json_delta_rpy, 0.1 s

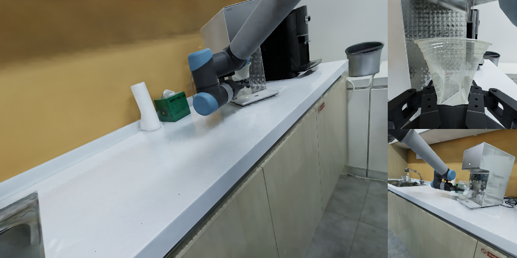R 671 -215 104, 15 -99 0, -99 -15 1, 37. Camera 199 468 239, 75 -58 -33, -66 -70 -27

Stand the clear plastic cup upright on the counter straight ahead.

{"arm": {"position": {"x": 5.1, "y": 19.4, "z": -1.3}, "rotation": {"roll": 0.1, "pitch": -0.1, "yaw": 4.0}}}
